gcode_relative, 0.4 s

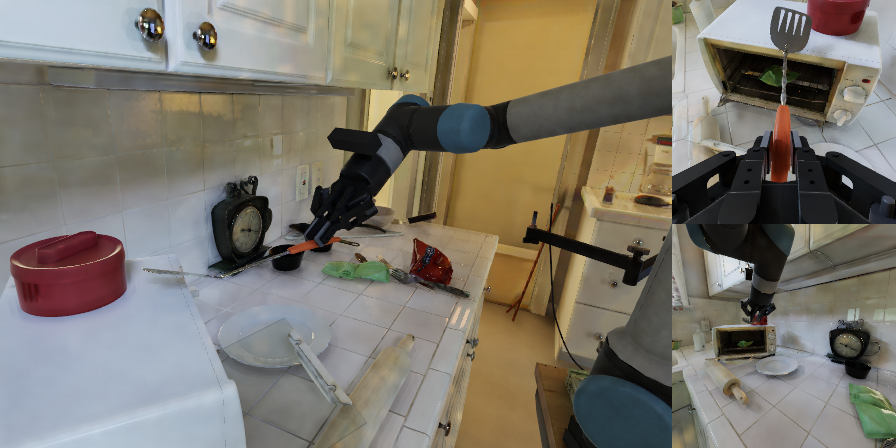R 517 -121 251, 55 54 -64, 69 -72 -1, 16. Camera 511 505 469, -3 -95 -31, -100 1 6

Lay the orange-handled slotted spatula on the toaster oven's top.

G91 G1 X51.3 Y76.2 Z6.8 A2.6 B-3.2 C19.8 S0.3
